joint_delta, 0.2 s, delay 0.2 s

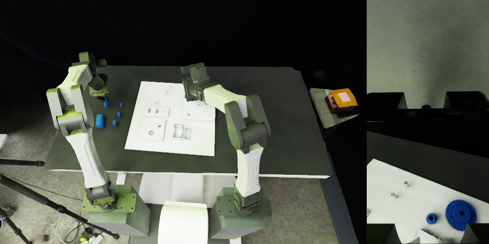R joints 22 113 77 -6 -3 3, 465 -44 64, 66 33 -68, 39 -92 -7, 27. L joints 14 124 100 -45 4 5, 452 351 45, 37 1 -93, 13 -99 4, 12. Camera -172 -42 878, 52 3 -85, 3 -100 -1

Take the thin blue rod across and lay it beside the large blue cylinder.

R509534523517525472499 L498513470519477511488
